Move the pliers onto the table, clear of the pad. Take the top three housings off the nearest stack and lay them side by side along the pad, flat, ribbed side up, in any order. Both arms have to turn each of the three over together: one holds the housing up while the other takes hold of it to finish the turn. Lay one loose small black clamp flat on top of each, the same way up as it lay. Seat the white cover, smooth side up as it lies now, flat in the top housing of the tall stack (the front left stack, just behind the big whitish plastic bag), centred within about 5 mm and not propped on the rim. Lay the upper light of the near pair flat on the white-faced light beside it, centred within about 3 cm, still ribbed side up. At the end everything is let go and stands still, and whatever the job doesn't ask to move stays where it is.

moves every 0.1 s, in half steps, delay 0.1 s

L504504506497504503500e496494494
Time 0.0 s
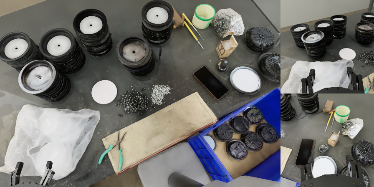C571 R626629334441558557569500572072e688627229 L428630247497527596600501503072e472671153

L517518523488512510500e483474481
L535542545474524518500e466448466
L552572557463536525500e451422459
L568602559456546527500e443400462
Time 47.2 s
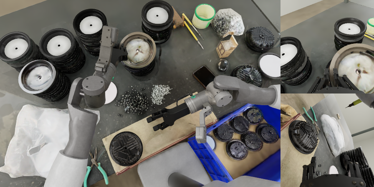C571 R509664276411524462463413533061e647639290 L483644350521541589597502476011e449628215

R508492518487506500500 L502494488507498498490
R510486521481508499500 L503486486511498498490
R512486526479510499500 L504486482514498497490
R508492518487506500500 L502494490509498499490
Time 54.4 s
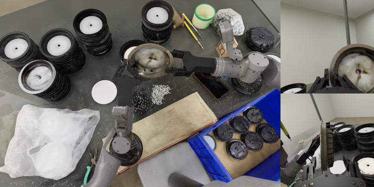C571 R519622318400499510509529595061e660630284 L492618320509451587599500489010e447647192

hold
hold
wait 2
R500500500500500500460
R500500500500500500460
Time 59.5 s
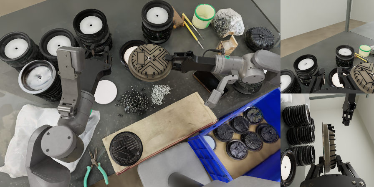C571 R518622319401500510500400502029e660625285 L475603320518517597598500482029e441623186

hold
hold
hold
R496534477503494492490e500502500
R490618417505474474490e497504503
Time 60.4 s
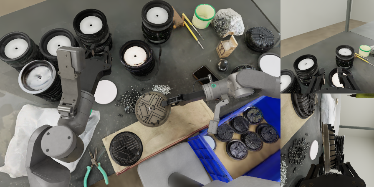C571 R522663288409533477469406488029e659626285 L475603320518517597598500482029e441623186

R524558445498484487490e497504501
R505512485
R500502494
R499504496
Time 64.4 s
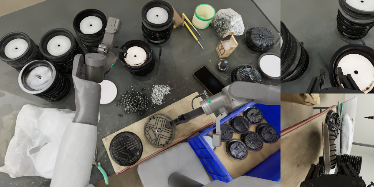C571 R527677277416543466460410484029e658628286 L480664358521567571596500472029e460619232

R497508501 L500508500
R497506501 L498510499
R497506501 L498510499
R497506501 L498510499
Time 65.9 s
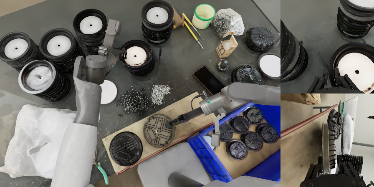C571 R527680277416543467460410484042e658629286 L480666358521567571596499472013e460620232

R521508506499500502510 L500500500500500500492
R524508511 L500500500500500500492
R524506509 L500500500500500500492
R524502509
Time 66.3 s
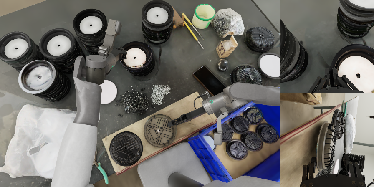C571 R531683279416542467461409484062e660629284 L480666358521567571596500472008e460620232

R526502511
R526502511
R527466512 L500462500
R528430510 L500424500
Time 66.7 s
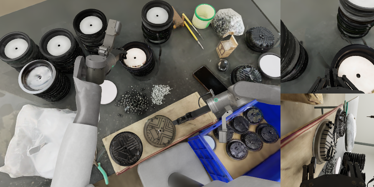C571 R536684280416543466460410485062e663627282 L480665358521567571596500472008e460620232

R510426521487506502500 L507424494513500498492
R496446524471510502500 L510450484523498496492
R492460527467512503500 L510476472524498494492
R491464524467514503500 L515476471524498494492
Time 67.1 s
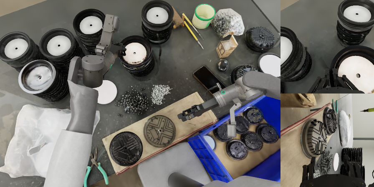C571 R538673284414537465460408502062e666624280 L480654356520560578597501474008e455618226

R492464523468512501500 L517474472524500494492
R492464523466512500500 L514474473524500494492
R491462524465512502500 L510474472524498494492
R491464524467512503500 L513474471524498494492
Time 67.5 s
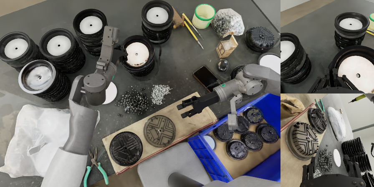C571 R537666289410527465462413530062e665624281 L482648351521544587597502476008e449624216

R492464523467514503500 L513474471523498496492
R492464523466514500500 L512474473523498496492
R494464523466512500500 L512474473524498494492
R494462528467514503500 L510476472524498494492
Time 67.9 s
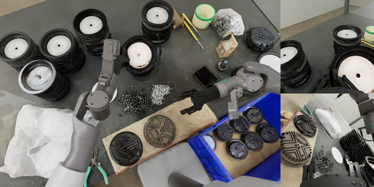C571 R535660293407518468466425556062e665624281 L484642345520527594598503478008e445628207

R493464525467514503500 L510476472523498496493
R493464525466514500500 L510474472523498496492
R493462525466514500500 L510474472524498494492
R494460521467512503500 L510476474524498494492
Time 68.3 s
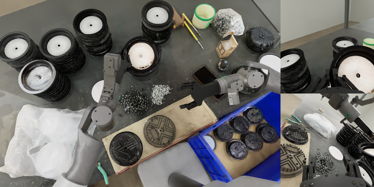C571 R533654298404510475474443578062e665623281 L486637340519509598598503481008e444631200

R494462521467512503500 L510476474521498495493
R494462521467514503500 L510476472521498495492
R494458521467514503500 L510474472524498494492
R494456523467512503500 L510476474524498494492
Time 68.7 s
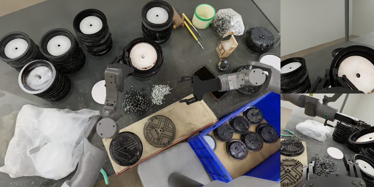C571 R532648303402504483483467593062e666623280 L488631334517492598599503483008e443634195

R494456523467512503500 L510478474523496496492
R492458521467514503500 L510478474523496496492
R492456521467514503500 L510478472522498493493
R494456521467512503500 L510478472522498493492
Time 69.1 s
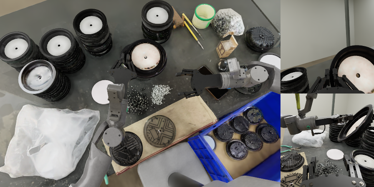C571 R531642308400500492492493599062e667622279 L489625328514474595599502486008e444637193

R494456523467514503500 L510478474523498496493
R494456523467514503500 L511478474523498496492
R495456519467512503500 L511478474522498493492
R494456521468514501500 L511478474522500493492
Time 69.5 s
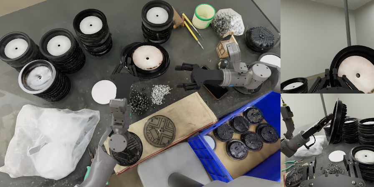C571 R530636313400499503502521598062e668621278 L491620323511457590599501489008e444640193

R496468511484508503500 L509488486512500496492
R497478501
R500486500
R500488500
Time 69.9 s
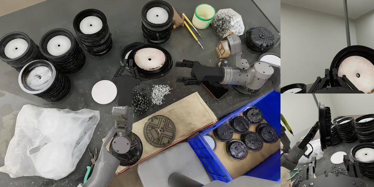C571 R529633315400499507507532595062e668620278 L492618320509450586599500489008e445642194

R500488500
R500488500
R500490500
R500492500
R500496500
hold
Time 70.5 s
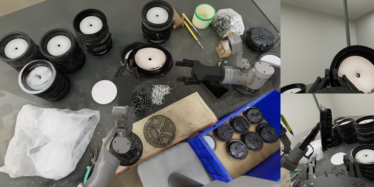C571 R529632315400499507507531595062e668620279 L492618320509450586599500489008e445642194

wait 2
R482486508502498501500
R464472517504494501500
R456464516504494501500
R458466515
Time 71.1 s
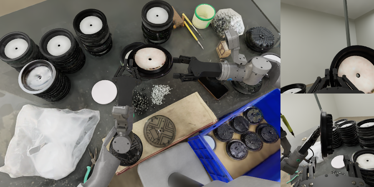C571 R525628317400498505504530595062e665620281 L492618320509450586599500489008e445642194

R466474511
R474480507
R485490505
R495498502
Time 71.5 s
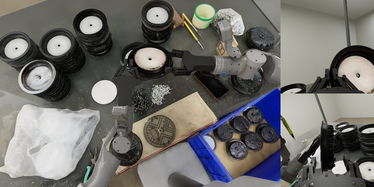C571 R519623319400497504503529596062e660620286 L492618320509450586599500489008e445642194

hold
hold
hold
R499502502499500497460
R498502499499500497460
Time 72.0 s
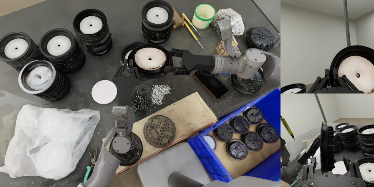C571 R518623319400498504504529596056e659619286 L492618320509450586599500489008e445642194

R498498499500500500460
R500500500500500500469
R500500500500500500472
R500500500500500500472
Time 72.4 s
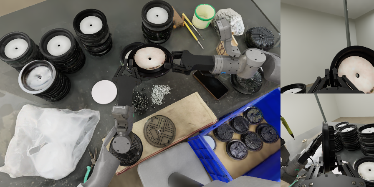C571 R518623319400498504504529595029e659619286 L492618320509450586599500489008e445642194

R500500500500500500472
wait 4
L501500498500500500523
L501500498500500500523
L500500500500500500517
hold
